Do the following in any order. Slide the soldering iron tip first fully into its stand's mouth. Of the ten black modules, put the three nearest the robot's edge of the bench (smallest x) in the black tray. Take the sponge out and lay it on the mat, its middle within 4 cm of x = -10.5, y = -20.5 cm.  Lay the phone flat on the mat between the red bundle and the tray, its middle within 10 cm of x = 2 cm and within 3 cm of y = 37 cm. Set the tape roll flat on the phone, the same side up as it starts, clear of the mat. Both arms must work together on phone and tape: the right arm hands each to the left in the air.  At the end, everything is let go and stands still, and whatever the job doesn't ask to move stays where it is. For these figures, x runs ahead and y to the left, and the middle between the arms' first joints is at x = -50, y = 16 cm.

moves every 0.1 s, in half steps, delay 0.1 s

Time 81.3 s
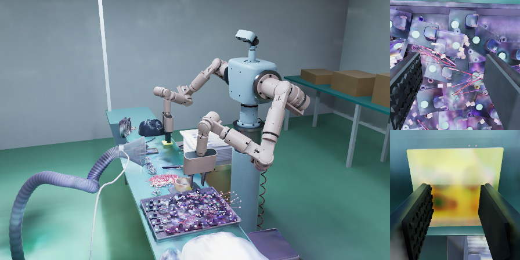C520 R456718779500600499470501595034e488661836 L504702607490596526594500535049e574650571

R502522500
R502520500
R500518500
R502514500e497494505
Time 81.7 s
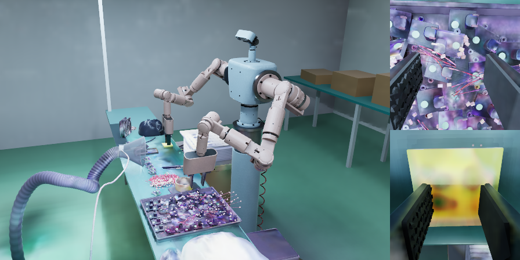C520 R456722779500600499470501595034e489662837 L504702607490596526594500535049e574650571

R502510500e492490507
R500506502502500498521
R498502502502500500521
R498500500500500500512
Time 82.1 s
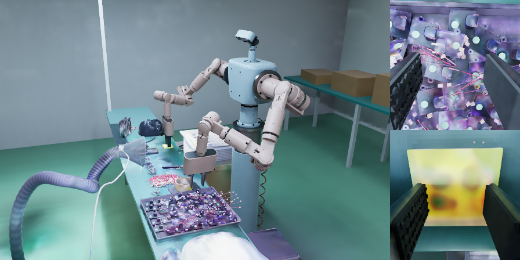C520 R456724779500600499469501595048e489662838 L504702607490596526594500535049e574650571

hold
hold
hold
R500490500
R500482500
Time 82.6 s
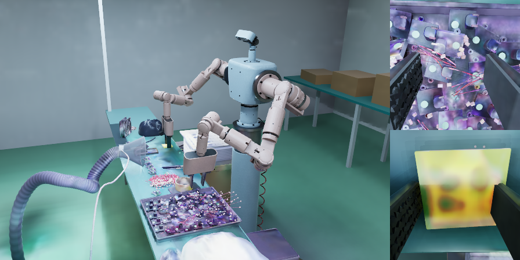C520 R456723779500600499469501595054e488661837 L504702607490596526594500535049e574650571

R502468500500500500490
R500454500500500500490
R498440500500482502500
R496428499500466502500
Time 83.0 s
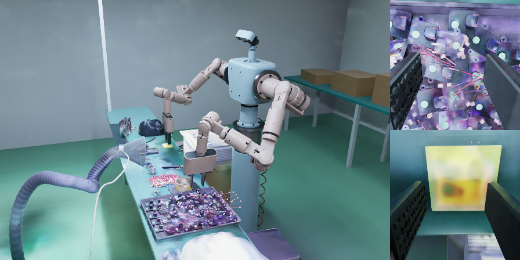C520 R457714779500600499465501594046e485658837 L504702607490596526594500535049e574650571

R496438501500464502500e463452510
R496450499500464502500e468454514
R496472501500480500500
R498490502
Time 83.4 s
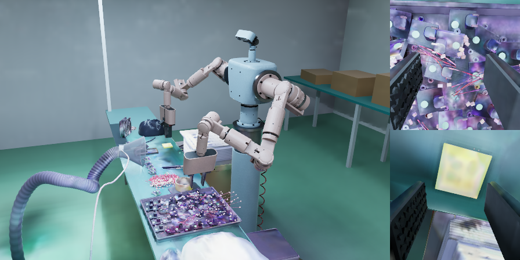C520 R456704778499600499445501583045e480651838 L504702607490596526594500535049e574650571

hold
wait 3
R500500498e500500498
R500502492500494500500e499500496
R501504486498490500500e498502491
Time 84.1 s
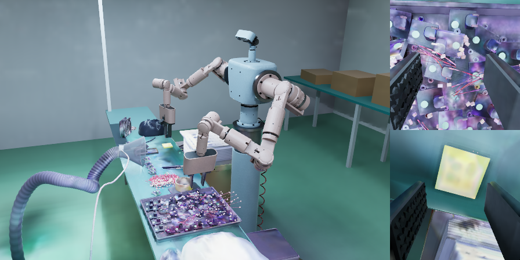C520 R456704779500600499443500582045e479650838 L504702607490596526594500535049e574650571

R501504478497486497500e497502485
R502506470497482495500e494502478
R504506462497478495500e493502474
R503506456495474497500e494502472
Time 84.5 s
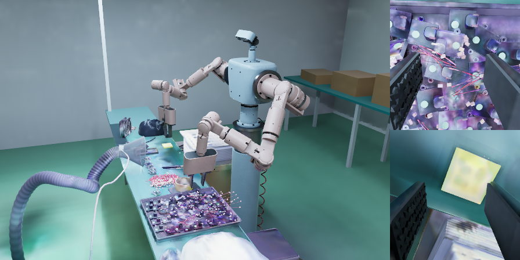C520 R457705775503600498434503575045e478651835 L504702607490596526594500535049e574650571

R504508452493470496500e495502468
R507508448493466494500e493500464
R508508442495464495500e491498457
R507508438493462496500e491496455
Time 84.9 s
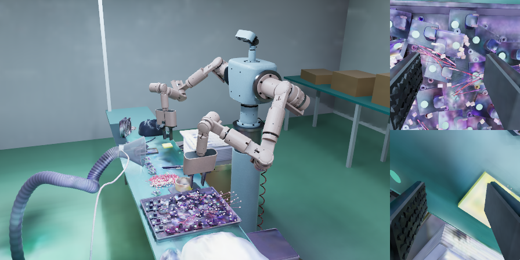C520 R458707763508600495416509553045e477651827 L504702607490596526594500535049e574650571

R510510435491460496500e492496453
R512510433493456496500e493494449
R513508431493454496500e491492445
R513508429492454498500e493492445
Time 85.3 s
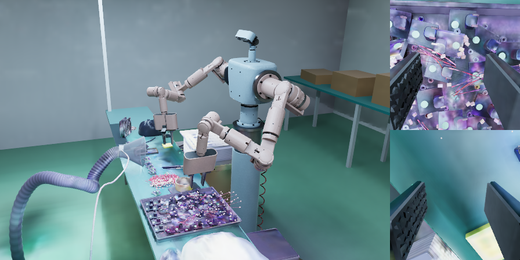C520 R460709752512599492404514526045e475650819 L504702607490596526594500535049e574650571

R515508430492452498500e495490446
R517508430490450498500e496488444
R517506432490450500500e498488444
R516506434491448502500e498484442
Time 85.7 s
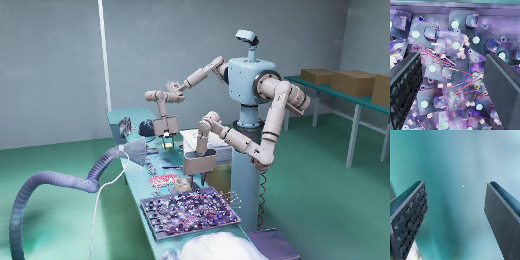C520 R463711738517598491402515488045e474648807 L504702607490596526594500535049e574650571

R518508434493448503500e500482441
R518508436493450503500e502480441
R517506438493448503500e504480444
R517506442493448505500e504478444
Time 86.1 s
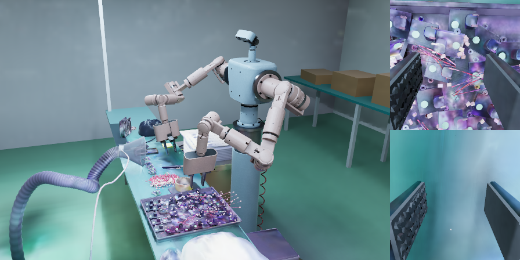C520 R467713725519598493415512449045e474644796 L504702607490596526594500535049e574650571

R514506446493450505500e505478448
R513506450495452505500e507478448
R512504452495454505500e509476449
R512502455495454505500e511476451
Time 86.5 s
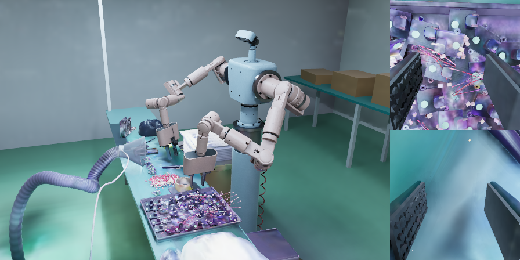C520 R469715713517598495444506417045e476639784 L504702607490596526594500535049e574650571

R509504459496456507500e512476453
R506504462498458508500e512476455
R505502466499460506500e513478458
R504500470499464506500e512480464
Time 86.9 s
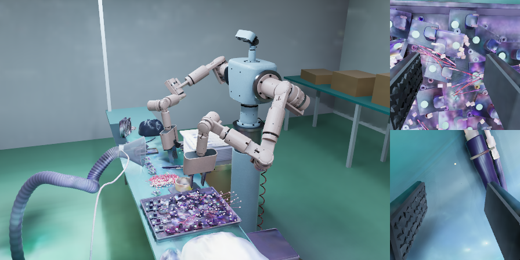C520 R471716705515599498474502403045e478635775 L504702607490596526594500535049e574650571

R502500472499468506500e511482470
R501502476499470506500e510482472
R500500480499472506500e509484477
R499500484499476506500e509486479
